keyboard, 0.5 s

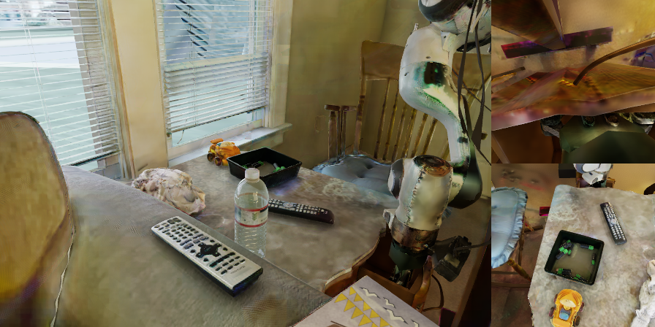R 362 597 599, -1 100 -2, -67 -2 -74, 29. Camera 449, 1 40 92, 100 -2 0

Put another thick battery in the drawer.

-
